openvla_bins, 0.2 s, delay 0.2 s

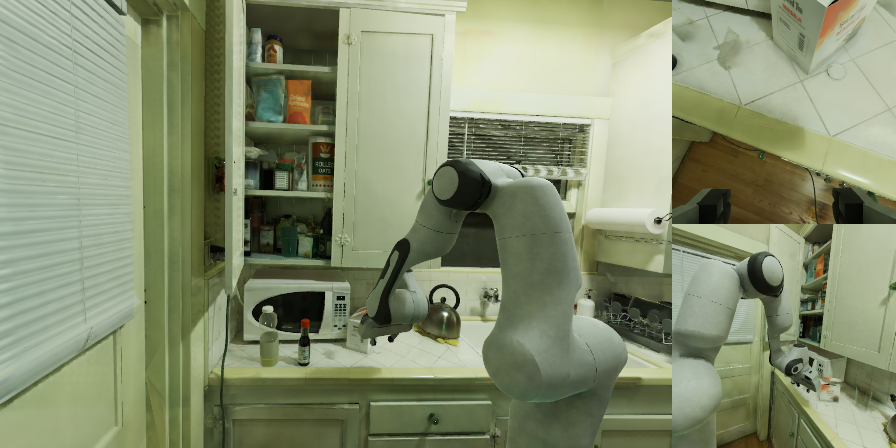R 160 403 931, -16 93 32, 92 2 40, 58. Camera 600, 4 -100 -6

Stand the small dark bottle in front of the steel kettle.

87 113 138 131 114 127 196
